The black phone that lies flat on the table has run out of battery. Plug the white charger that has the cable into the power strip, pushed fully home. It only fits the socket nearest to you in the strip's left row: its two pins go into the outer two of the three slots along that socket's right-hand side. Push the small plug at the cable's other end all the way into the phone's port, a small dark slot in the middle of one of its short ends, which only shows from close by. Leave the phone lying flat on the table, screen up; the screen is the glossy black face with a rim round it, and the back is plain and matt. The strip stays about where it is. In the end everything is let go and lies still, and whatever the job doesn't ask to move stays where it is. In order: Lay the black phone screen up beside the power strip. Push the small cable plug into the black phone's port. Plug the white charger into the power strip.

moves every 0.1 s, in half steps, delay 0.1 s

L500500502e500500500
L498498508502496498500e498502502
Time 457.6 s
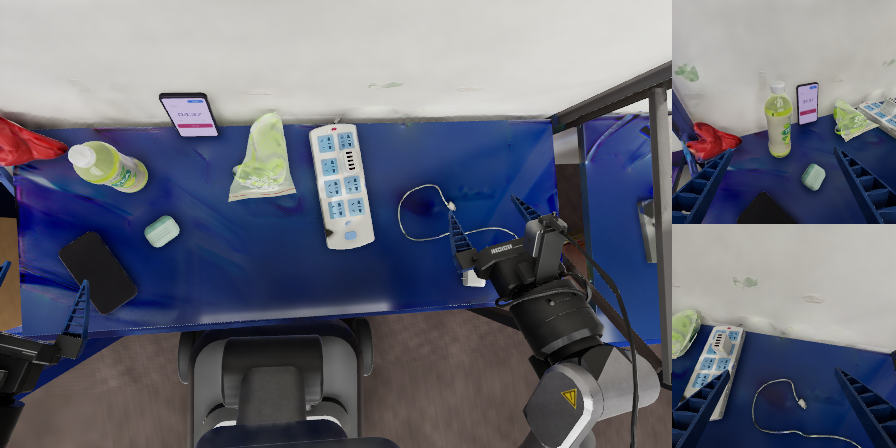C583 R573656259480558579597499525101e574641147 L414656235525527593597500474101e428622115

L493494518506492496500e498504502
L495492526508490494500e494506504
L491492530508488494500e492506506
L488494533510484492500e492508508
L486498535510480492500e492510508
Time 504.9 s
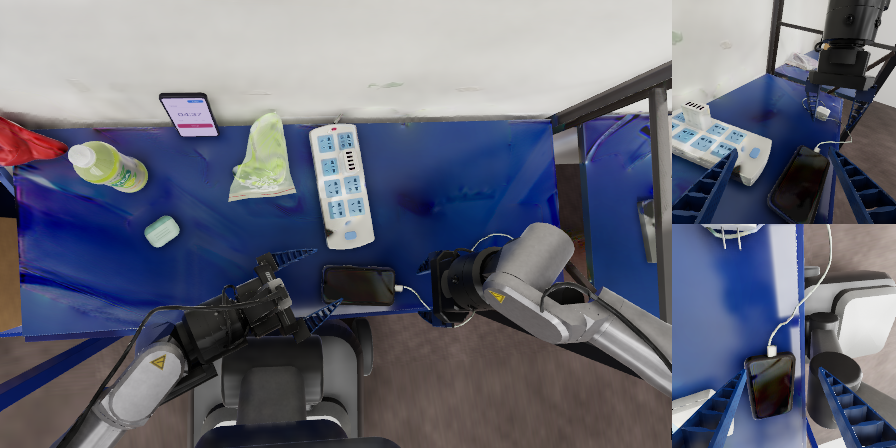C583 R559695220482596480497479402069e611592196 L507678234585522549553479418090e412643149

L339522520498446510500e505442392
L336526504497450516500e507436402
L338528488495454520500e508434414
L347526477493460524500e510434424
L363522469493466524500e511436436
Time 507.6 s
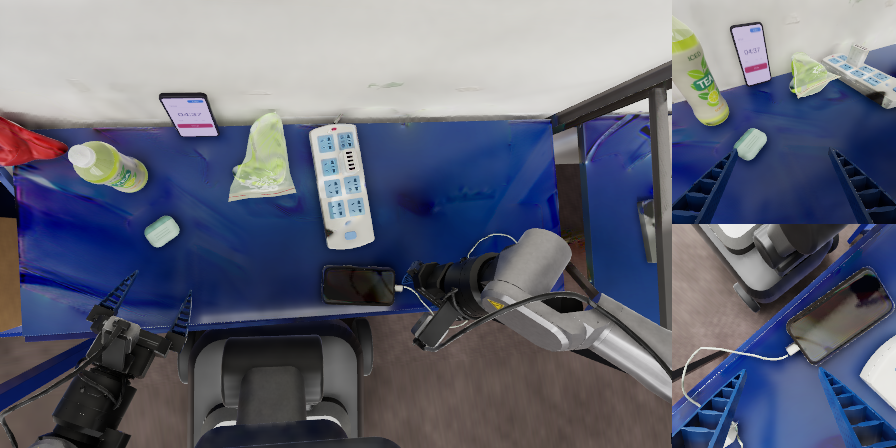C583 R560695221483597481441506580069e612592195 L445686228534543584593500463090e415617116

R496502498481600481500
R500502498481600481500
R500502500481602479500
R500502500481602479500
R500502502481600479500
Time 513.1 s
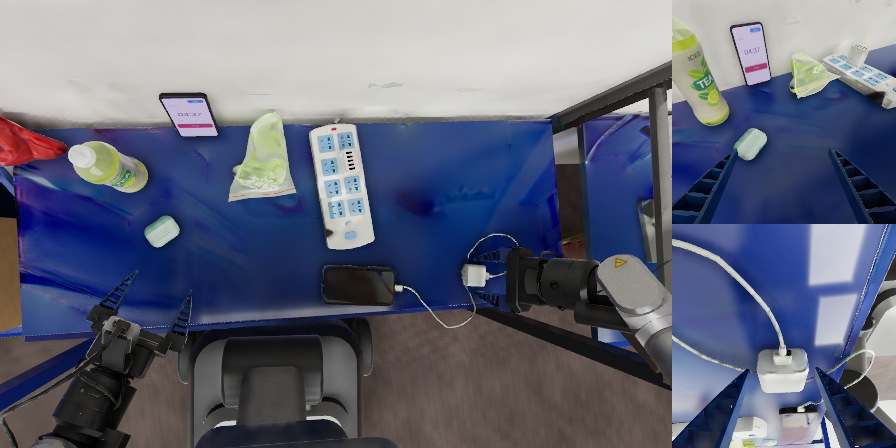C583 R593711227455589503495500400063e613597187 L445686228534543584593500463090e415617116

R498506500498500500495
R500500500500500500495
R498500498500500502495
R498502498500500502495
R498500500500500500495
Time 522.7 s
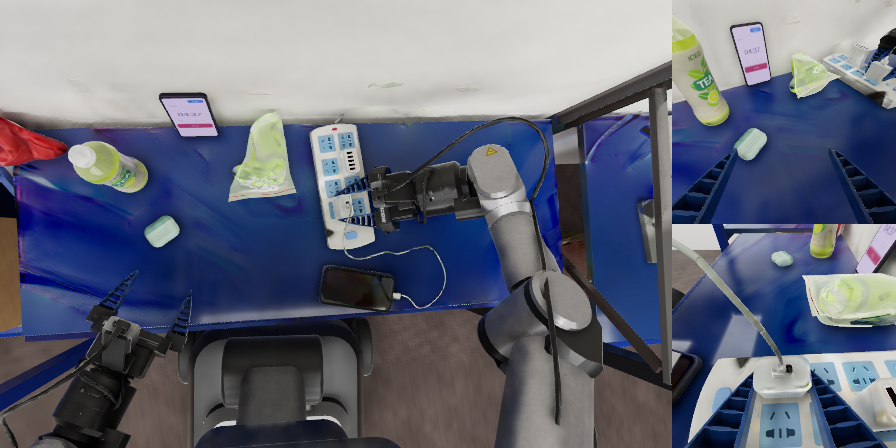C583 R522705262416552487486502599044e574625220 L445686228534543584593500463090e415617116

R508514494e506498498
R510518492500500494490
R510520492498500494490
R510520492
R510520492500500494490
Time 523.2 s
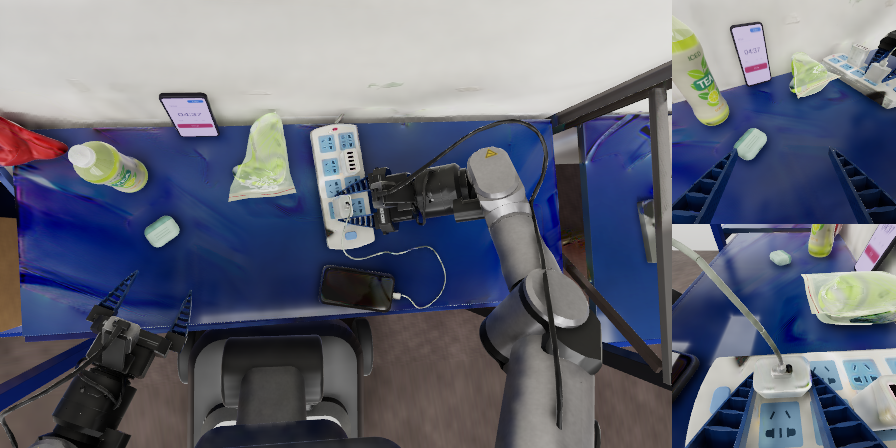C583 R522704262415551488487502599044e574625220 L445686228534543584593500463090e415617116

R510520492500500494490
R510520492498500494490
R510520492498500494490
R510518492500500494490
R510518492500500494490
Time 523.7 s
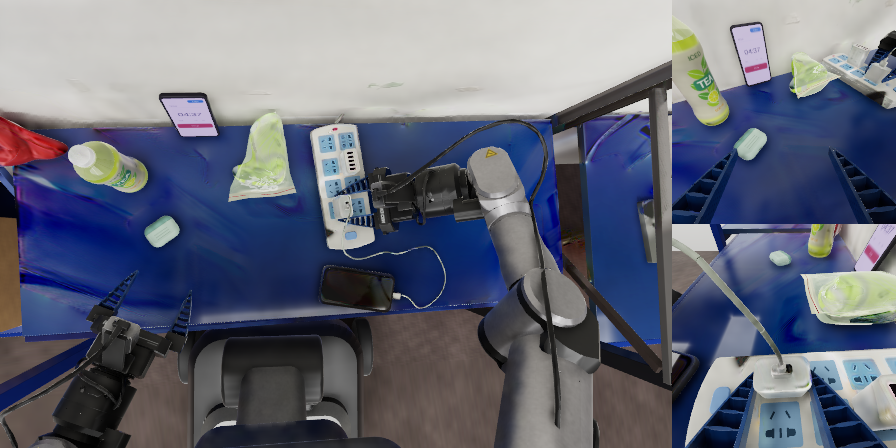C583 R522704262415551488487501599044e573625220 L445686228534543584593500463090e415617116

R510520492498500494490
R510520492498500494490
R510518492500500494490
R510518492500500494490
R510520492498500494490e494504500
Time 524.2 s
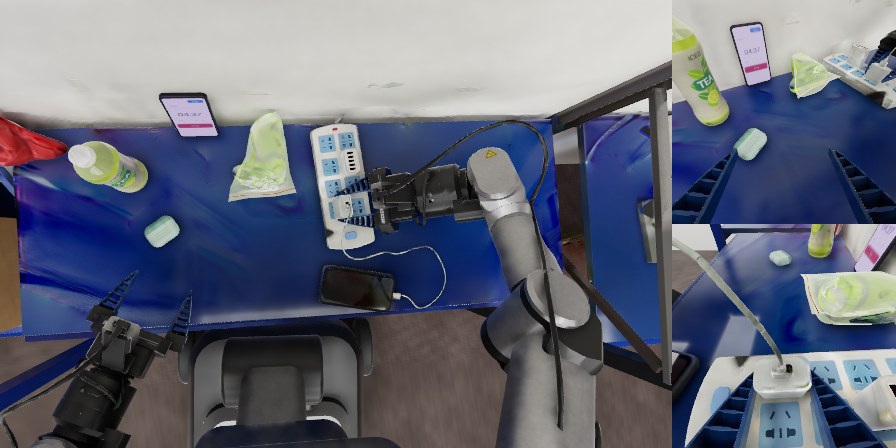C583 R522704262415552488487501599044e574625220 L445686228534543584593500463090e415617116

R510520492498500494490
R510520492498500494490
R510518492498500494490
R510518492500500494490
R510520492500498494490
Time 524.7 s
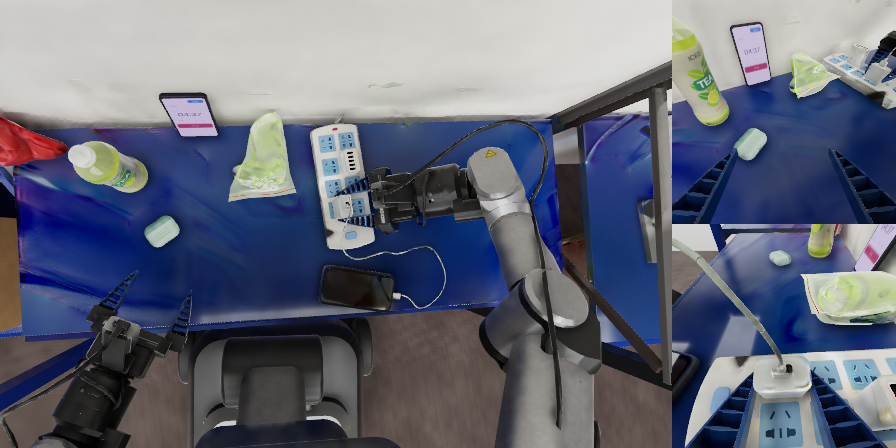C583 R522704262415552488487501599044e573625220 L445686228534543584593500463090e415617116

R510520492498500494490e494504500
R510520492498500494490
R510518492498500494490
R510518492500500494490
R510520492500500494490
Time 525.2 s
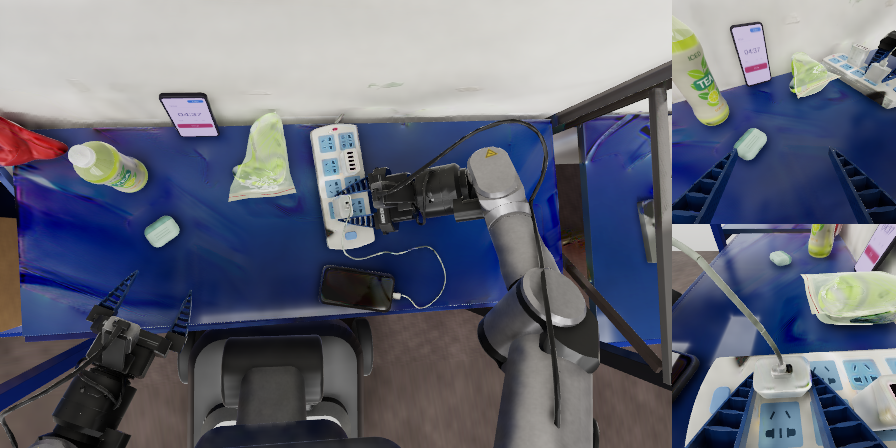C583 R522704262415551488486501599044e573625220 L445686228534543584593500463090e415617116

R510520492498500494490
R510520492498500494490
R510518492498500494490
R510518492500500494490
R510520492500500494490
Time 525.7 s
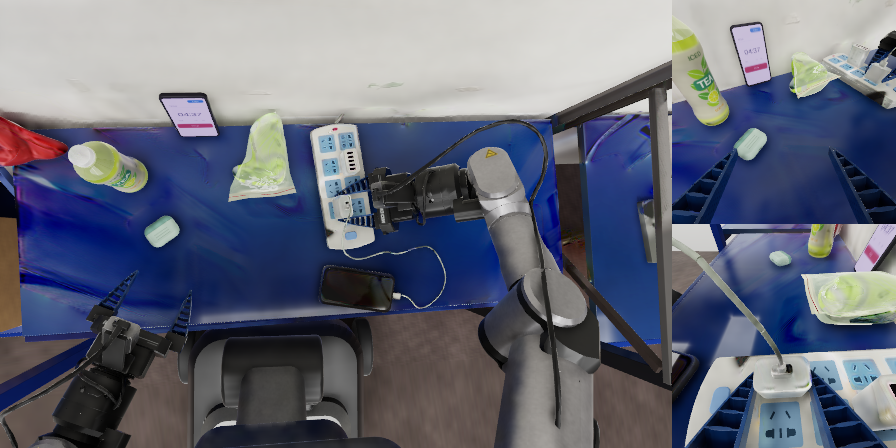C583 R522704262415551488487501599044e573625220 L445686228534543584593500463090e415617116

R510520492498500494490
R510520492498500494490
R510518492500498494490
R510518492500498494490
R510520492498500492490
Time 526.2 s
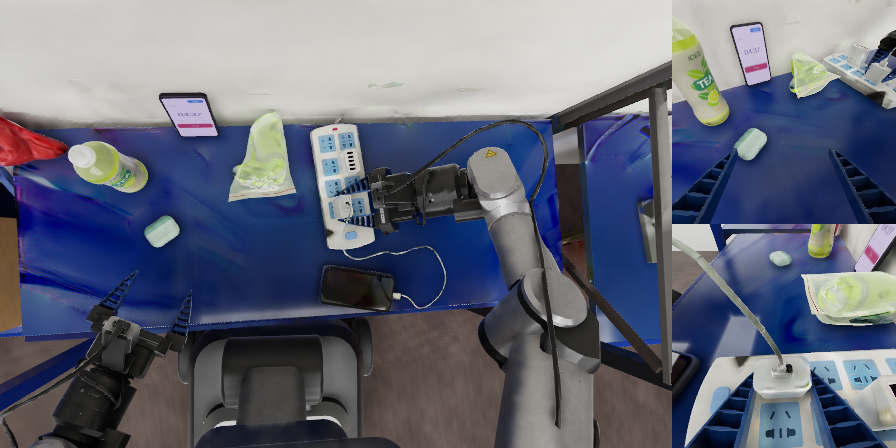C583 R522704262415551488487501599044e573625220 L445686228534543584593500463090e415617116

R510520492498500492490
R512518493
R512518493
R510520492
R506510496500500498514
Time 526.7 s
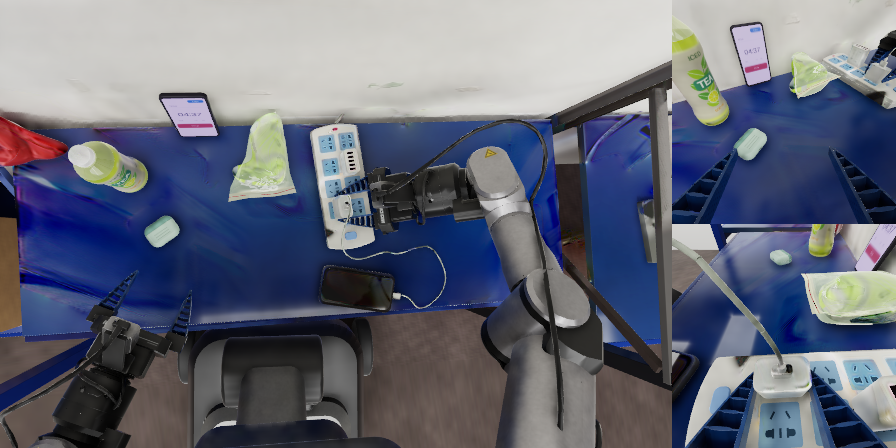C583 R522704262415552488486501599044e574625220 L445686228534543584593500463090e415617116

R502500500500500500500
R500496500498500502512
R498496500
hold
Re508498496
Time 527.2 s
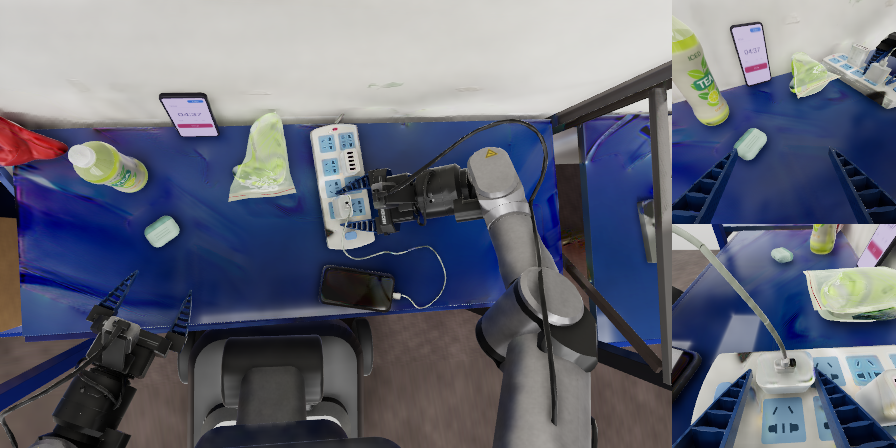C583 R522705261416552487486502599058e574625220 L445686228534543584593500463090e415617116

Re508498496
Re508498496
R512484503e530488493
R524470505e549478490
R540448506500500498506
R544430504500500498506
R540418504502500500509
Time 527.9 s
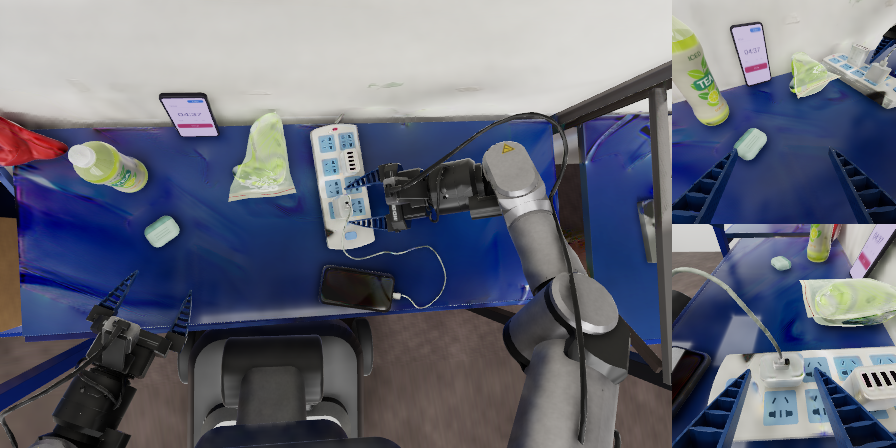C583 R528695263416552487486502599063e583619219 L445686228534543584593500463090e415617116

R532414504500500500507
R522428501
R516446503
R508474500
R504490502
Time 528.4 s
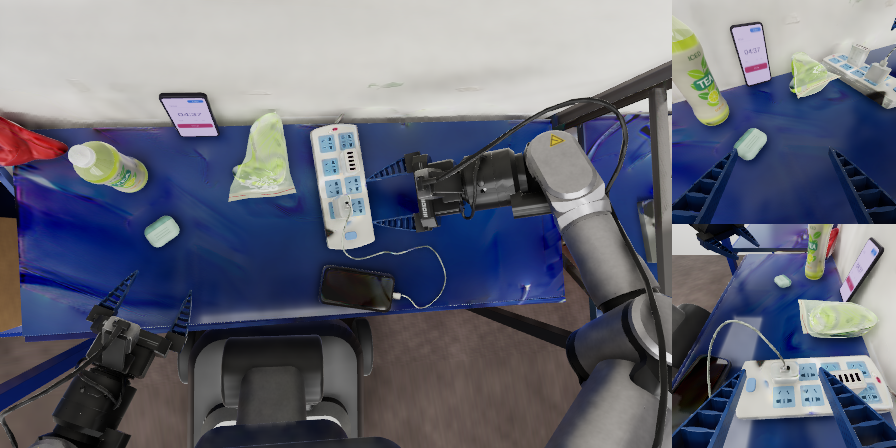C583 R534679263416552487486502599070e594609216 L445686228534543584593500463090e415617116

hold
hold
hold
hold
hold
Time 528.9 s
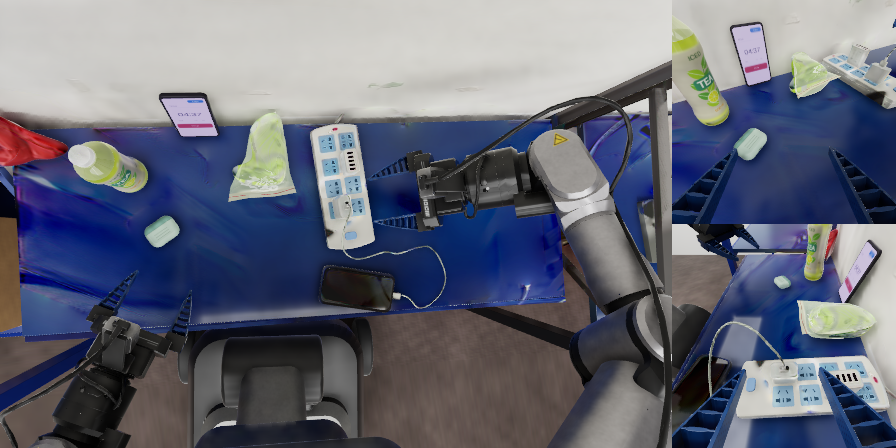C583 R534679263416552487486502599070e595608215 L445686228534543584593500463090e415617116

hold
hold
hold
hold
hold
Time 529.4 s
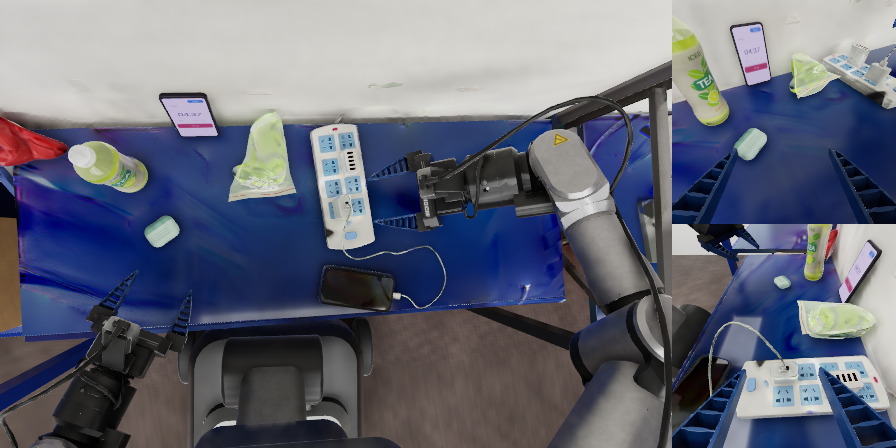C583 R534679263416552487486502599070e595608215 L445686228534543584593500463090e415617116

hold
hold
hold
hold
hold
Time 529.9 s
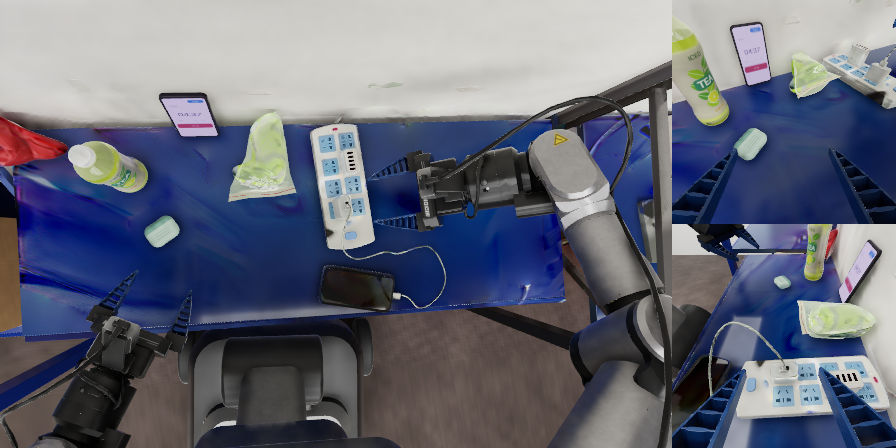C583 R534679263416552487486502599070e595608215 L445686228534543584593500463090e415617116

done
